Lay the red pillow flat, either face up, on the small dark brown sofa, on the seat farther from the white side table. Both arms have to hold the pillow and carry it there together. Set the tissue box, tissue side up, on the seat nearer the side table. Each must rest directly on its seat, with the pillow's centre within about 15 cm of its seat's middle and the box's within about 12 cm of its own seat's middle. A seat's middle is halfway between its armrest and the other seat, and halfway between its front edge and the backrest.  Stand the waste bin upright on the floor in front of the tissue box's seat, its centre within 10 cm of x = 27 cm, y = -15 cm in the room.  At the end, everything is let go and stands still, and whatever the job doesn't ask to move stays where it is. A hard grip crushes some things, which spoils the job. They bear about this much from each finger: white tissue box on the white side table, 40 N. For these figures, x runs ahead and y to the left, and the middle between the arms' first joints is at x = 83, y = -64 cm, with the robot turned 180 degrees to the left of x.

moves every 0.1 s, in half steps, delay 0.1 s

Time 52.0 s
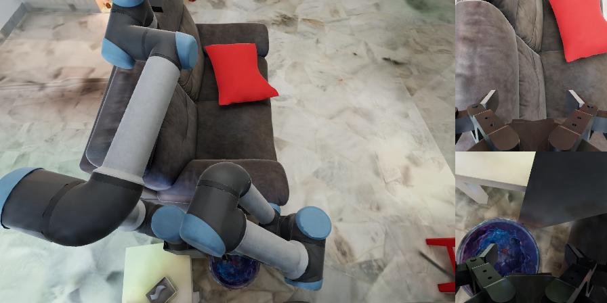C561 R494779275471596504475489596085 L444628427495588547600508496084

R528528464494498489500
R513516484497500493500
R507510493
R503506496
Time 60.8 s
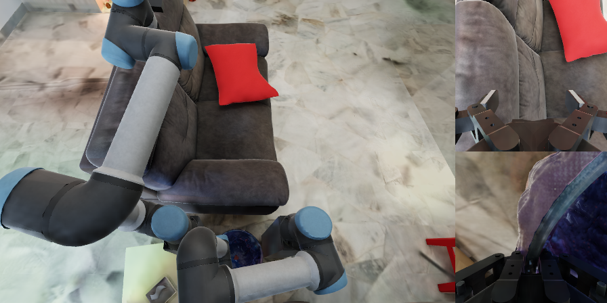C561 R504836245540591505536479591009 L444628427495588547600508496084

R501472541500502498491
R504472539496498497491
R506470539492492499491
R510470538488488500491
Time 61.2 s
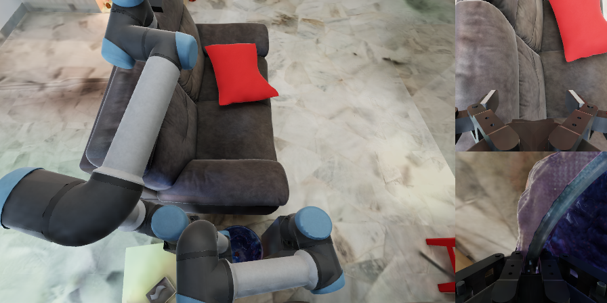C561 R504832249541591505536479591009 L444628427495588547600508496084

R512470538484486499491
R509474532486488502491
R512472528488486502491
R512470524489486502491
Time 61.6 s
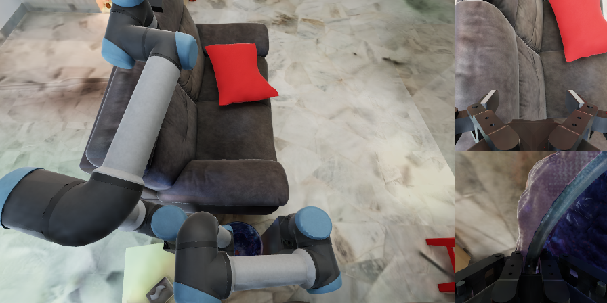C561 R506829253541591501531485594009 L444628427495588547600508496084

R515466523489486502491
R517464523489484504491
R517462523489484504491
R518460523489484504491
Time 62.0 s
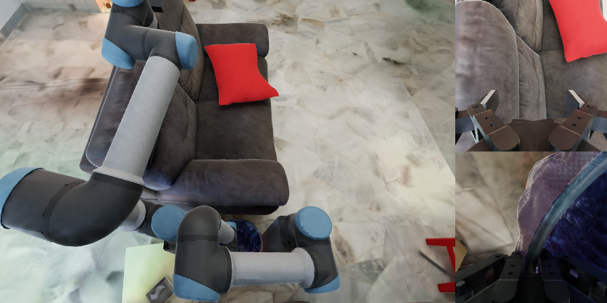C561 R508825256540592500525489596009 L444628427495588547600508496084

R515466521491486503491
R513464518491488503491
R510462516493490503491
R508458515493492505491
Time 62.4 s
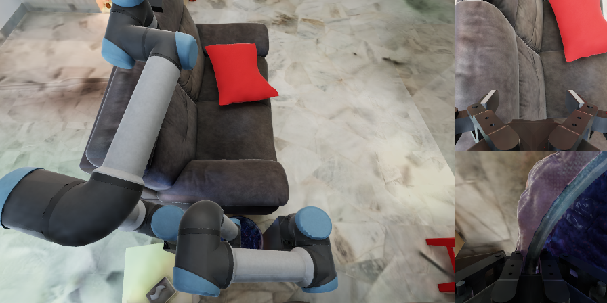C561 R510820258539592499520493598009 L444628427495588547600508496084

R506454513493494505491
R506454513493494505491
R506452513493494505491
R506452513493494503491
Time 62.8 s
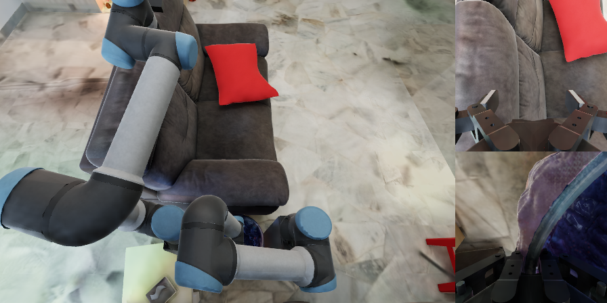C561 R510815260537593497517496598009 L444628427495588547600508496084

R506456513493496503491
R503456509495498503491
R500454502
R496454497496502501491
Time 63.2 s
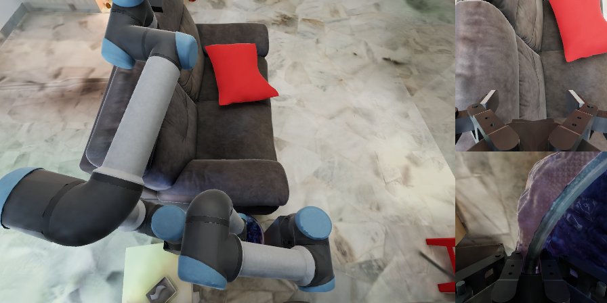C561 R511810261536593495516499599009 L444628427495588547600508496084

R495452495
R493452493496504501491
R493452493498506502491
R493452493498506502491
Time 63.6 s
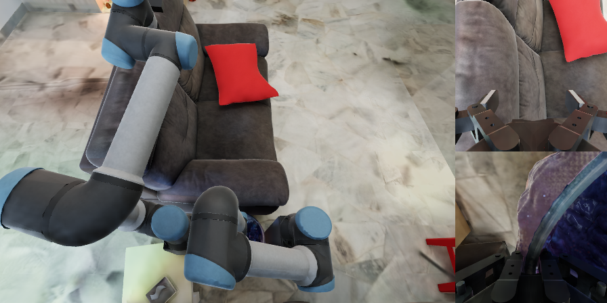C561 R510804260536593494517500599009 L444628427495588547600508496084

R493454493498506502491
R492458489498506500491
R489460482500508498491
R487462478500510498491
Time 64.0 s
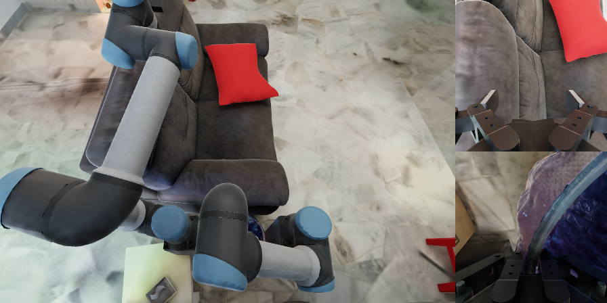C561 R509798259535593492519501598009 L444628427495588547600508496084

R486462473501510496491
R484462471501512496491
R482462471501512496491
R483462469501512496491
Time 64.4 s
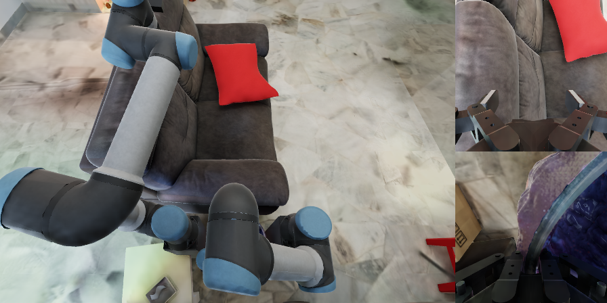C561 R508794256536593491524500597009 L444628427495588547600508496084

R482466471503510496491
R482464473503512496491
R480464472503514496491
R478462474500516498491
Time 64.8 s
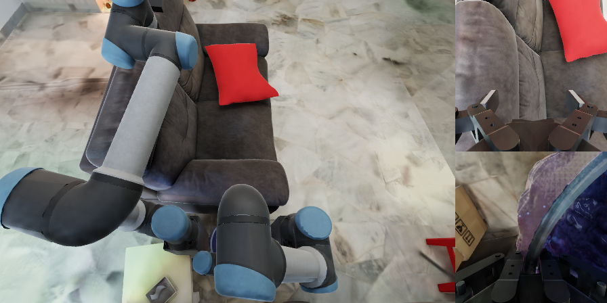C561 R507790252538592490529499596009 L444628427495588547600508496084

R478462474500516498491
R478462474500518498491
R478462474501518496491
R476462474501518496491
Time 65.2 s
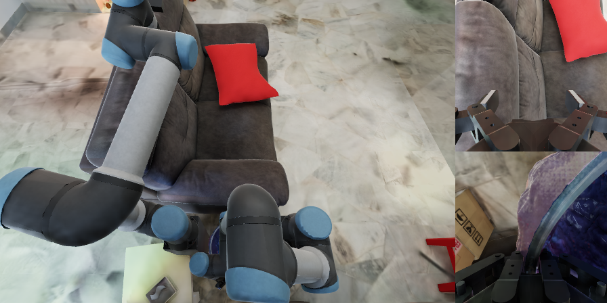C561 R504785249538592487536498593009 L444628427495588547600508496084

R478460476501518496491
R477458478501518496491
R477456478500518498491
R477456480500518498491
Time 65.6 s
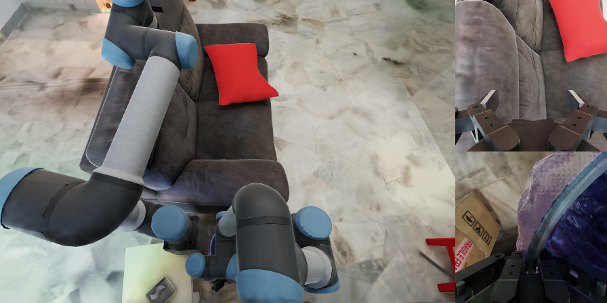C561 R502780247539591484543497590009 L444628427495588547600508496084

R477456480498518498491
R479456480498518498491
R479456482498518498491
R478456484500518498491
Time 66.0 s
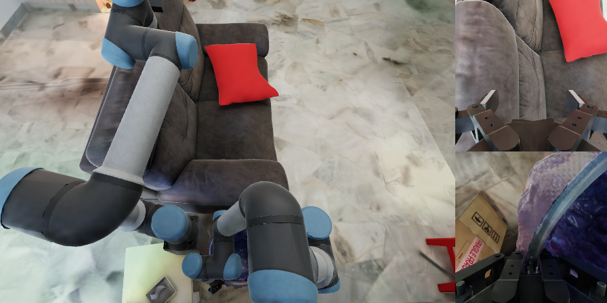C561 R500775244538590481549497587009 L444628427495588547600508496084

R480456487500518498491
R480454489500518498491
R479454491501518496491
R479452491501516496491
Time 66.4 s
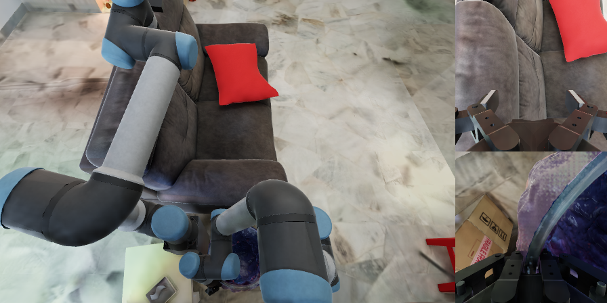C561 R498770243538590479556496583009 L444628427495588547600508496084

R479452493501518496491
R477452492500518498491
R481460495500514498491
R480460497500514500491
